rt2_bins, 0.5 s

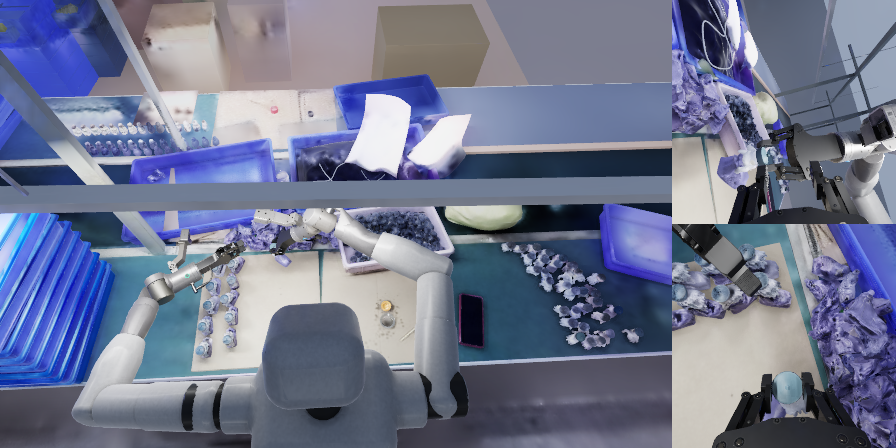R 485 152 173, 13 61 -78, 98 -19 2, 27. L 467 248 211, 53 -85 -1, -16 -11 98, 41. Camera -93 -19 1209, 53 -3 -85, -4 -100 0

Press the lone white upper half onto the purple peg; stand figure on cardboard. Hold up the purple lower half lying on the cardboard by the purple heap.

0 111 161 91 133 126 114 255 133 173 138 138 115 125 108
